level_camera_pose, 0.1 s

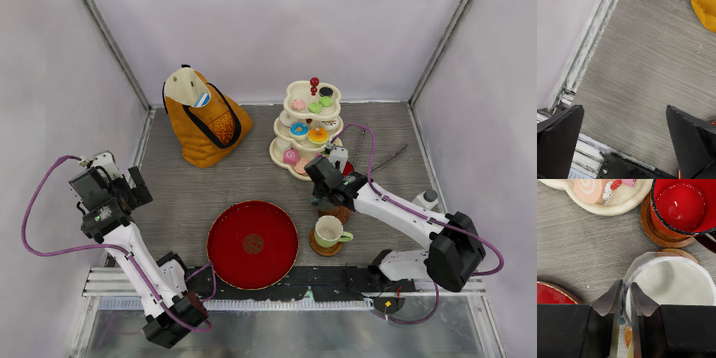R 134 830 446, 1 74 68, 98 12 -15, 7. L -422 716 366, -32 65 69, 91 1 42, 86. Camera 963, -4 86 50, 100 4 0
R533707361501574568598512485007 L395679341468565569591501542086

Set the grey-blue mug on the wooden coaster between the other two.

R538714360512576564598500482000
